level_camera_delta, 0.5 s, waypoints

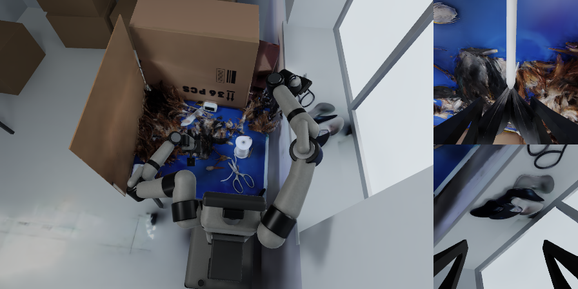R 357 872 683, 38 92 9, 67 -35 65, 89. L -121 1274 634, -1 97 24, -100 -1 -2, 56. Camera 1392, 1 89 46, 100 -1 0

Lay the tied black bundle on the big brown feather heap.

R500500500500500500500 L473497550500465499494
